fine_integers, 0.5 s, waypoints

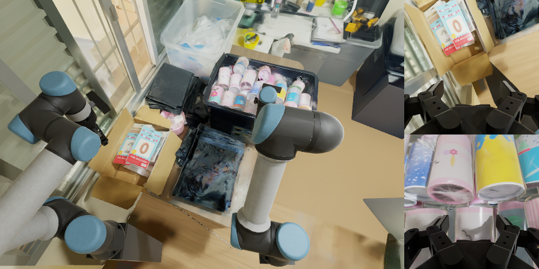R 688 -383 356, 45 -25 -86, -36 -93 9, 73. L 327 352 620, 1 2 -100, -66 -75 -2, 85. Camera -81 -48 1362, 50 1 -87, 3 -100 0
68838,-38279,35561,28220,-4975,7499,7289,32660,35153,62027,-29214,11036,-82,8489

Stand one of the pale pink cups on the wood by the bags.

68561,-38560,33888,27975,-4938,8027,7328,32642,35154,62016,-29218,11025,-84,8493
